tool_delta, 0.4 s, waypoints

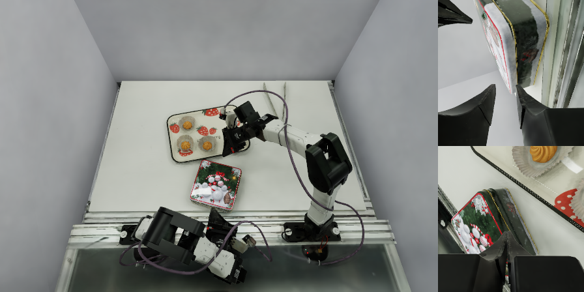R 21 848 460, -67 74 5, 62 53 58, 0. L -19 881 227, 13 31 94, -14 95 -29, 24. Camera 952, 0 86 50, 100 0 0

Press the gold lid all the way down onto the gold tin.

R494486497477491500500
